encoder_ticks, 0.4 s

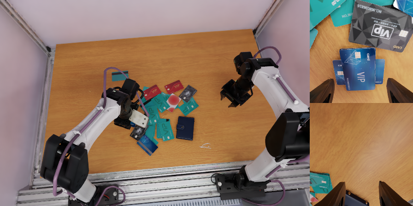R joints -2 108 86 -74 -8 52, 328 -292 93, -11 14 -98, -81 -58 1, 37. L joints -28 106 76 -58 1 86, 301 138 61, 1 -3 -100, -91 41 -2, 62. Camera 68 32 864, 34 -1 -94, -9 -100 -2
2025,3278,3024,1211,1958,2642,37,1727,3259,2915,1386,2062,3024,62

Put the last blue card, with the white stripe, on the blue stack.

2025,3278,3024,1211,1958,2642,37,1593,3187,2830,1389,2052,3029,67
